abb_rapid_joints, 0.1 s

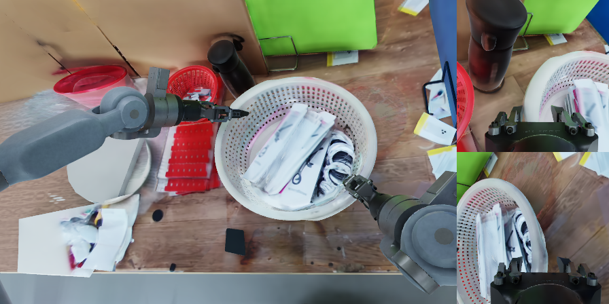R joints -45 22 -14 131 142 7 46, 377 -122 105, 46 43 -78, -49 -60 -63, 55. L joints 145 36 -88 -89 -113 25 4, 577 159 95, 37 -52 -77, -43 -83 35, 45. Camera 136 -189 859, 37 40 -84, 15 -92 -37
T_ROB_R: MoveAbsJ [-44.5,21.6,-14.1,131.5,142.0,7.1,45.9], vmax, fine, tool0;
T_ROB_R: g_MoveTo 55.4;
T_ROB_L: MoveAbsJ [145.3,36.3,-87.5,-89.3,-112.5,25.0,4.0], vmax, fine, tool0;
T_ROB_L: g_MoveTo 45.1;

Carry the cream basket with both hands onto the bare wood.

T_ROB_R: MoveAbsJ [-45.8,14.2,-10.8,135.9,147.3,7.6,43.4], vmax, fine, tool0;
T_ROB_R: g_MoveTo 55.5;
T_ROB_L: MoveAbsJ [140.6,31.9,-87.8,-92.4,-112.1,29.6,4.5], vmax, fine, tool0;
T_ROB_L: g_MoveTo 45.7;
